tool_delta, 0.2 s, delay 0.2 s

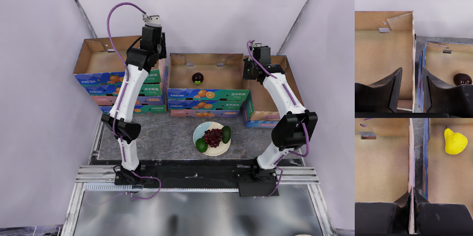R 321 704 644, 3 65 76, 100 1 -5, 3. L -117 547 662, -3 42 91, 100 0 3, 36. Camera 955, -4 87 49, 100 5 0

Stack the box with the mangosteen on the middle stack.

R497500502499500500526 L499500501500500500499
